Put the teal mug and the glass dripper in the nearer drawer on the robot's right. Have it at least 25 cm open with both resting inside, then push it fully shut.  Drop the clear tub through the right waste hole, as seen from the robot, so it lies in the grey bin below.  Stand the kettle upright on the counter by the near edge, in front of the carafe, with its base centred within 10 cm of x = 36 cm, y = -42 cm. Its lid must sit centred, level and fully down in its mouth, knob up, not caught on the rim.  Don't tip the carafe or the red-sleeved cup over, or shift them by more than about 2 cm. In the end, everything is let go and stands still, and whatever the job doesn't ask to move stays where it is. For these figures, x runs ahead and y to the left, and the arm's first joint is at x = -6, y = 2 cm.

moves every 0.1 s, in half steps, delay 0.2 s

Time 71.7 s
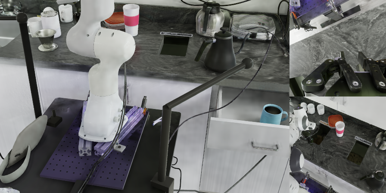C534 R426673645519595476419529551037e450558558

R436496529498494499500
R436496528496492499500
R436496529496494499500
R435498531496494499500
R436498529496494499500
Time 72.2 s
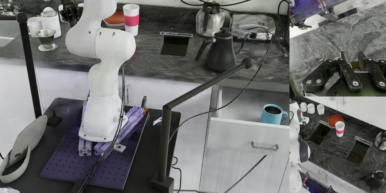C534 R410672652521595475416530545037e450563571

R434496527496494499500
R434498529498494499500
R436500529498494499500
R434500527497494497500
R434502527497494497500
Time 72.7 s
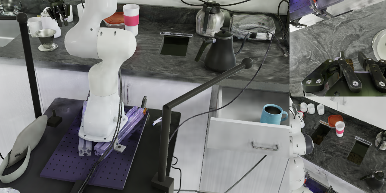C534 R393672659522594474413531539037e447572585

R434502529498494499500
R436504529498496499500
R438506528496496499500
R439508526497494497500
R461506517
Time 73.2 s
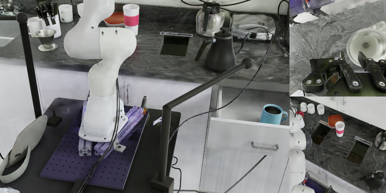C534 R376673665524593473412533534037e438584596

R468504513
R473504512
R467510512498498499500
R472512508
R480506508
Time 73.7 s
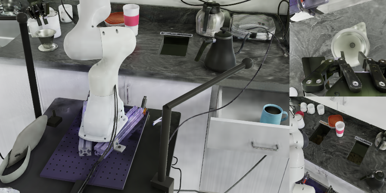C534 R365675669526593473411534531037e428595601

R487502506
R488504505
R486508504
R485508506500498500500
R487506506
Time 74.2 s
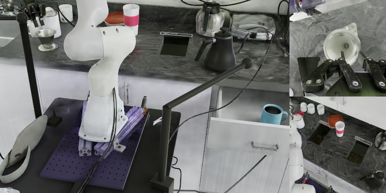C534 R361677670526593472411534530037e423602602

R491504503
R496500501
hold
hold
hold
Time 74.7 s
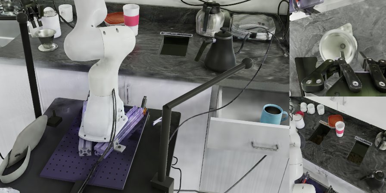C534 R358678671526593473411534530037e420605603

R497520497
R494536492
R492540491
R500528494
R506518496
R506518494
R502518492
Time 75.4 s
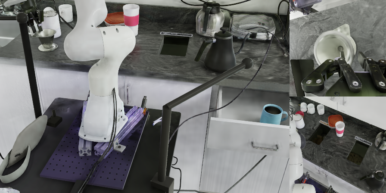C534 R358685670527592473411535529037e421605603

R500510494
R502510494499500502495
R502512494499500502495
R502514494
R499508496
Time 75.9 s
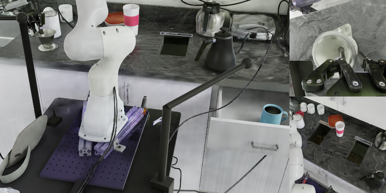C534 R359689669527592473411534529033e423604603

R499502496500500500468
R499500497500500500468
R499500497500500500471
R499500497500500500481
R499500497500500500489
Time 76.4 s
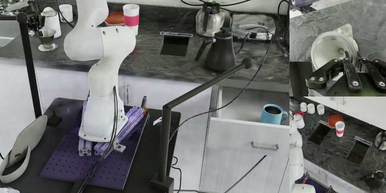C534 R359690668527592473411534529015e423603603

R501500498500500500489
R500500500500502500489
hold
hold
hold
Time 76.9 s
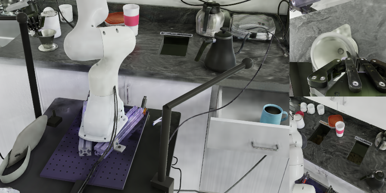C534 R359690668527592473411535529011e423603603

hold
R500486500
R500472500
R522440490500504500490
R543422478500510500490
R562438470500514500490
R564468466500514500490
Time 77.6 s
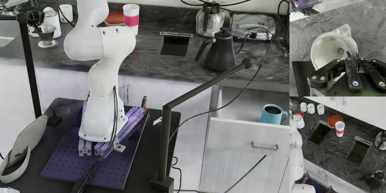C534 R361682667526593472411534531011e425599602

R559492469500514500490
R559490467500512500490
R564484466500510500490
R564490464500508500490
R562496465502508501490
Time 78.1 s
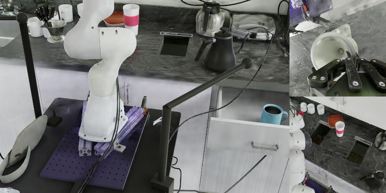C534 R377674660523592469416535542011e439582594

R564496466502508501490
R564496464499508502490
R564498466499506502490
R563500468500506500490
R564500466502506501490
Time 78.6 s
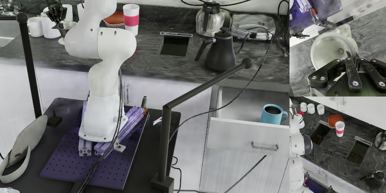C534 R394672651520592467419535548011e447570582

R562500464
R566502467502504501490
R564504466500506500490
R561504467
R564504466499504502490
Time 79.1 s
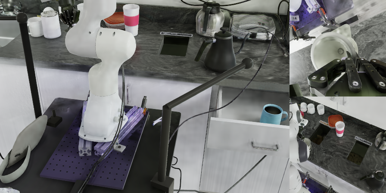C534 R410673643519592467422535552011e450562568

R564504466502504501490
R561504467502504501490
R563506468
R563506468500504500490
R563506468
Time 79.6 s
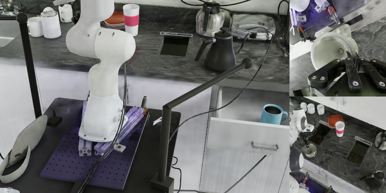C534 R427674634518592466424534555011e449558555

R563506468501504503490
R561506467
R564508466500502500490
R561508467500502500490
R563506468502504501490
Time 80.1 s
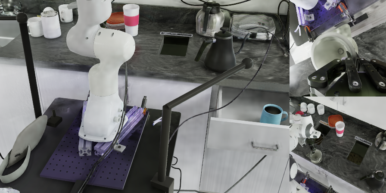C534 R443676626516592465425534557011e447556544

R567506469
R564508466
R561510469500502500490
R565508469
R565508469
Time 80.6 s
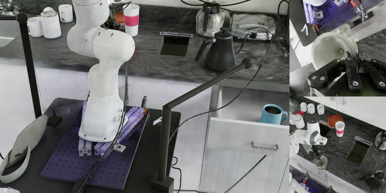C534 R459678617515593465427534559011e446556536

R565508469500502500490
R563508468
R566508471502502501490
R565508469
R566508467501502498490
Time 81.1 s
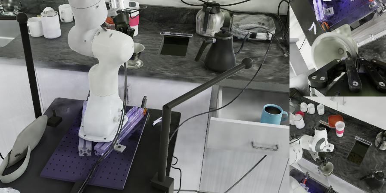C534 R475681609514592464428534561011e446556532

R563508468501504498490
R564508472
R565510469
R565508469500502500490
R565508469
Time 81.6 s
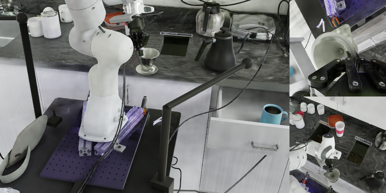C534 R492683601513592464430534563011e446556531

R566508471500502500490
R566512471500504500490
R566512471
R566510471500502500490
R566508473
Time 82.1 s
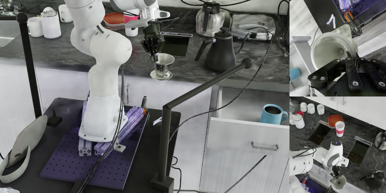C534 R508686593512592464432534565011e449556533

R566508473500502500490
R568510472502504501490
R568510472
R566510471500502500490
R566510473498504499490
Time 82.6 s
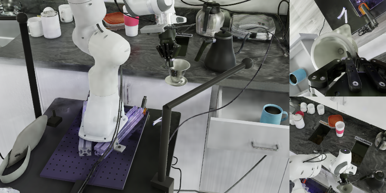C534 R525688585511593464434534567011e455555537

R568510472
R570510472500502500490
R566508471501504498490
R566508473
R568510472500502500490
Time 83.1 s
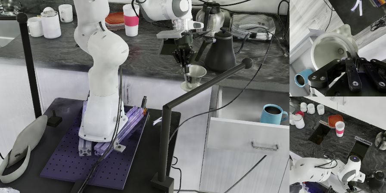C534 R541691577510593463436534569011e464556541

R568510472500504500490
R570510472
R568510474500504500490
R568510472
R568510472500504500490
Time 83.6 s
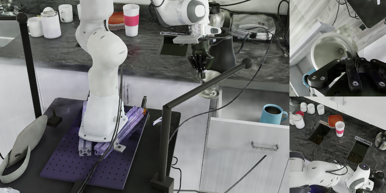C534 R558694570509593463438534571011e474558546

R561508476
R538506485
R533504490500502500490
R531502489
R534504486
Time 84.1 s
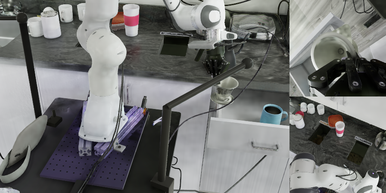C534 R572696564508592463440534572011e483561549

R527504488500502500490
R521502494
R519500494
R515502492
R515502492502502501490
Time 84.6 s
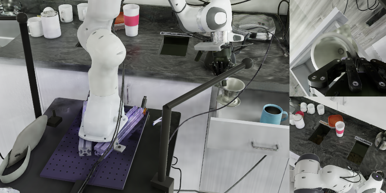C534 R578697562508592463441535573011e487563550

R516500495
R517500493
R509500497
hold
hold
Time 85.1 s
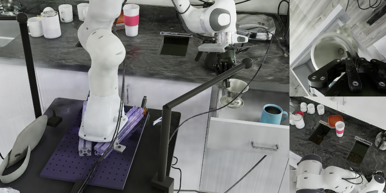C534 R581698560507593463442534574011e489564551

hold
R517516493500502500490
R532532487
R546552481500504500490
R548554482
R548550482500502500490
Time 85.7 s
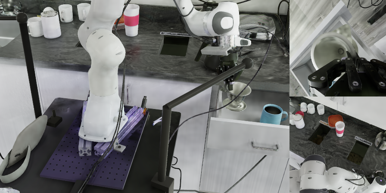C534 R585702558507593463443534575011e494567552

R548550482500502500490
R534560486
R519564494
R506542500
R504530499
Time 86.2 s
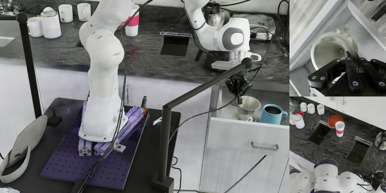C534 R595717554505593463444534576011e507576556

R505526497
R501536498
R503532499
R503514497
R503510497
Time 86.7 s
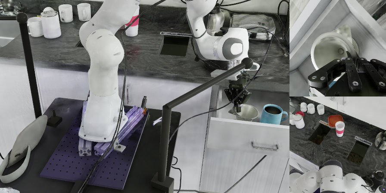C534 R595726554505593463444533576011e512582559

R503514499
R503518499
R503512499
R503510499
R503512499
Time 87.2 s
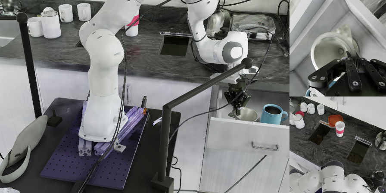C534 R595730554505593463444533576011e514584559

R503512499
R503506499498502499522
R501502498498502499522
R501502498498500499522
R501502498500500500513
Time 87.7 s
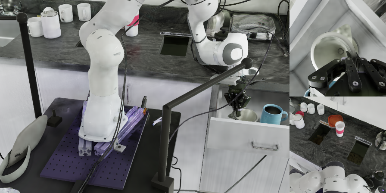C534 R596731554505593463445534576016e514585560

hold
hold
hold
hold
hold
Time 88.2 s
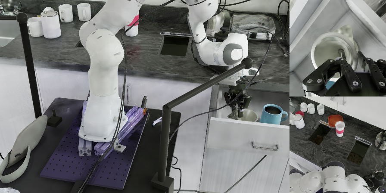C534 R596731554505593463445534576033e514584560

R498466514
R494432525500498500500
R481416513497482503493
R467432491496468507493
R463464465494462506489
R467474458491462508493
R464478450487464508489
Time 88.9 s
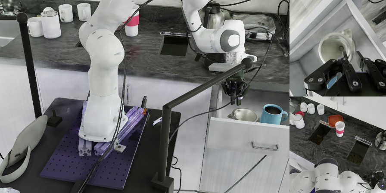C534 R592717556509592462433534566025e506576557

R462482448484468510493
R462486441480470510489
R463488440477470512493
R464490438480474517491
R464492436482478522495
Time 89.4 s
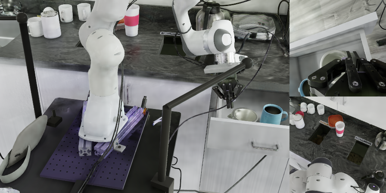C534 R583713542513587453413533537009e499569552

R469492439486484531495
R471494446488490536500
R476500457493498540500
R482504458494500538500
R481520454495500536500
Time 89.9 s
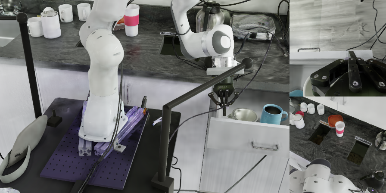C534 R574711527500582443403513519000e499569550

R479528449496500532500
R482544452498500518500
R487550456
R492540480
R495524496503500499500
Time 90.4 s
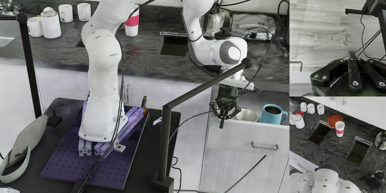C534 R569719515480577440402489519000e507575550

R506508521506500500500
R507504532511502499500
R510508552521502499500
R514512572531502495500
R516516581535502497500
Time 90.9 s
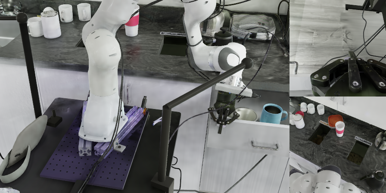C534 R569724517480581444403489520000e510577549

R511516577533502496500
R511514575532504498500
R511512575533504496500
R511512577532504498500
R513512578531502495500
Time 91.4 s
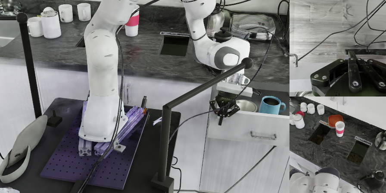C534 R573727535482594470403487519000e509576545

R513510578531502495500
R513512578531504495500
R513510576532504498500
R513510576532504498500
R514506578533504496500
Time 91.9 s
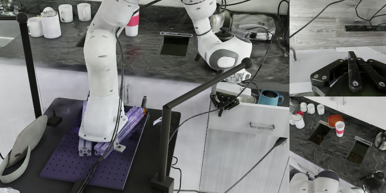C534 R576729554485599497403486519000e510576541

R516506579531504495500
R514506578531504495500
R516506579533504496500
R509502549522502497500
R508500540520502498500
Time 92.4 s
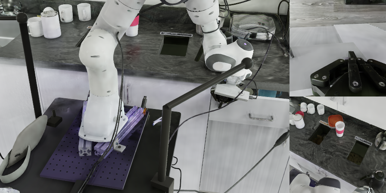C534 R580731572489596524403484519000e514580534

R507498542520504498500
R509500549522504497500
R508500534516502497500
R506498527511500497500
R503498522511500497500
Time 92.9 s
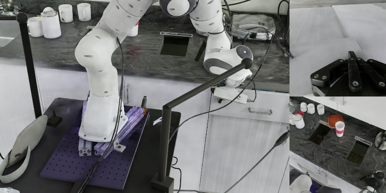C534 R582731583492591541403482519000e518585527

R504498527511502497500
R505498525509502499500
R504498520506500500500
R505498518506500500500
R505498518507500498500
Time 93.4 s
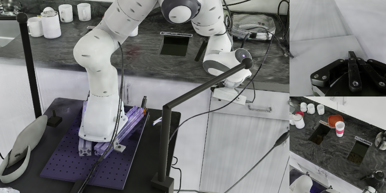C534 R583731588493588548404482519000e519587523

R504498520507500498500
R503498516
R501498511
R501498509
R501498509
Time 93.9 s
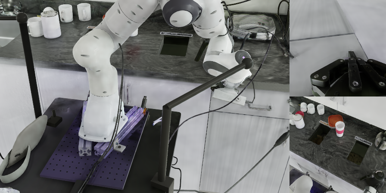C534 R583731590494586551404482519000e520589521

R501498509
R501498509
R501498509
R501498509
R501498509
R501498509
R501498509
R501498509
R501498509
R501498509
R495488490
R489478469500500500500
R489480469
R478474465486496504518
R469468473475494505518
R465460465468494507527
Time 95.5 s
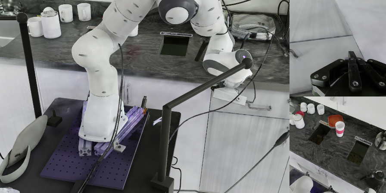C534 R582728586494586551404482519001e517585520

R469462467473496506518
R483490474486498504509
R494502485
R497506495
R499502496
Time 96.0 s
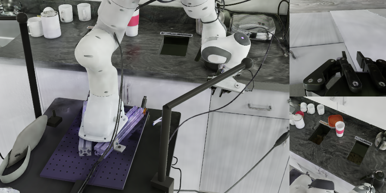C534 R576721580489593534403482519030e509575530

R499500496
R499500496
hold
hold
hold
hold
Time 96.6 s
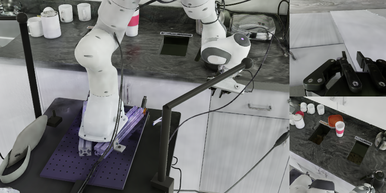C534 R576721580489593534403482519030e509575530

hold
hold
hold
hold
hold
